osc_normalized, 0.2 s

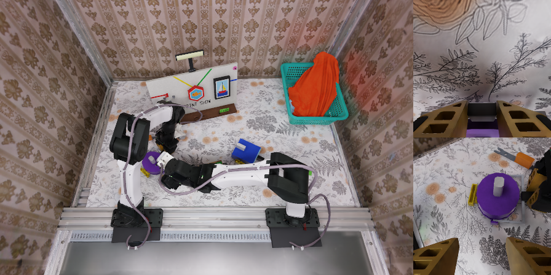R 150 181 120, 38 66 -64, 84 -53 -5, 43. L 291 218 24, -25 23 -94, -66 -75 0, 24. Camera -165 4 949, 49 2 -87, 0 -100 -3

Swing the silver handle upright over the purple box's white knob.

[0.000, 0.000, 0.000, 0.000, 0.000, 0.000, 0.05, 0.003, 0.004, 0.037, -0.071, -0.074, 0.003, 0.74]
